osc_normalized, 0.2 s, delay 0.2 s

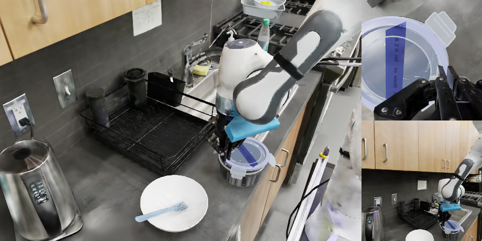R 324 -38 100, 0 2 -100, 58 81 2, 10. Camera 107 600 726, 40 -69 -60, -87 -50 0

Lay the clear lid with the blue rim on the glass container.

[0.000, 0.000, 0.003, 0.000, 0.000, 0.000, 1.00]
